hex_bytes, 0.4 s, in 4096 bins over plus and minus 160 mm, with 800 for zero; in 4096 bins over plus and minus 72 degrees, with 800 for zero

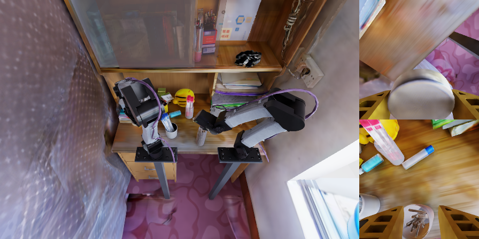R 159 760 546, -1 72 69, 96 19 -19, 32. L -234 724 535, 0 100 -2, 69 -1 -73, 56. Camera 965, 0 80 60, 100 0 0

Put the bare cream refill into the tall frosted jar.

85D8C980E8386D897175380080080080080080078D
